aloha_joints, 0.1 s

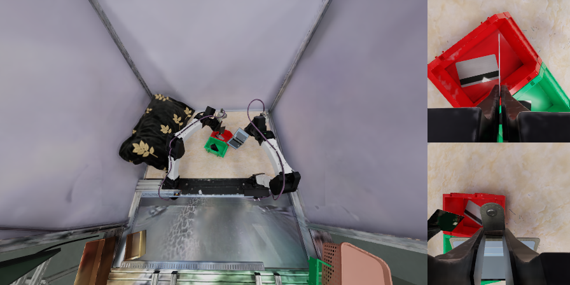R joints 10 68 65 -34 6 42, 347 -240 247, 78 4 -62, -35 -80 -49, 20. L joints -34 121 109 -39 25 16, 403 -43 168, 23 -67 -70, -88 -46 15, 1. Camera -165 -26 972, 49 3 -87, 0 -100 -4
[-0.594, 2.105, 1.908, -0.685, 0.442, 0.275, 0.01, 0.166, 1.193, 1.127, -0.594, 0.103, 0.741, 0.23]

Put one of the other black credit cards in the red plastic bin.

[-0.578, 2.201, 1.904, -0.655, 0.431, 0.343, 0.00, 0.166, 1.193, 1.127, -0.594, 0.103, 0.741, 0.00]
